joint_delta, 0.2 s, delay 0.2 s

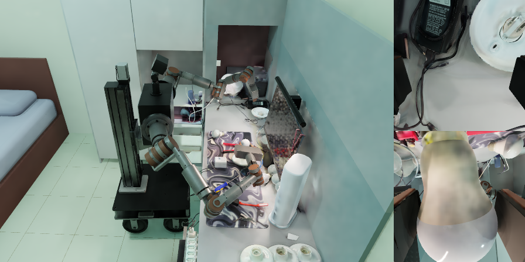R joints -52 36 54 -96 132 55 120, 591 -191 121, 2 97 -23, -99 6 16, 52. L joints -160 -86 133 -73 -20 133 -51, 725 329 173, 23 41 -88, 22 -90 -37, 72. Torso joints 310. Base. Camera 274 -1550 1157, 2 83 -56, 100 -2 0

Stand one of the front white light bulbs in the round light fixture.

R469510510513499505471494 B500500500
